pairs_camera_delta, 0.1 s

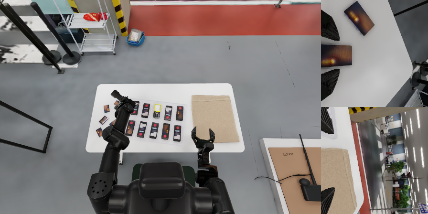R 297 128 1150, 13 -85 52, 98 17 4, 95. L -355 -27 1372, -53 1 85, 52 -78 34, 57. Camera 1243, -2 -42 -91

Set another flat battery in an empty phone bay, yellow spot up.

L: position x=+1 y=+0 z=-1 rotation rx=+0.4 ry=-0.5 rz=+0.1 grip=+1
